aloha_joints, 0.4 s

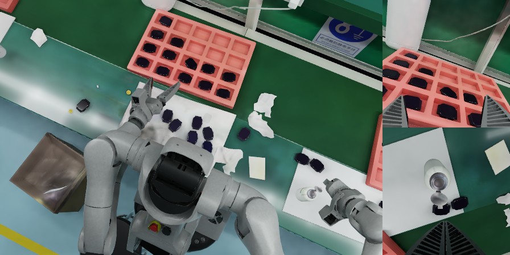R joints -164 -37 110 -133 -53 60 10, 207 -477 198, 37 7 -93, 26 95 18, 0. L joints 125 -16 -8 -163 -18 25 -12, 338 249 142, 92 -2 -39, 11 -94 33, 119. Camera -70 -63 1392, 21 10 -97, 41 -91 -1
[2.189, -0.278, -0.144, -2.849, -0.316, 0.428, -0.202, 0.99, -2.859, -0.651, 1.915, -2.318, -0.919, 1.039, 0.181, 0.00]

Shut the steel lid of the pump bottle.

[2.189, -0.278, -0.144, -2.849, -0.316, 0.428, -0.202, 0.99, -2.786, -0.671, 1.796, -2.318, -0.955, 1.012, 0.223, 0.00]
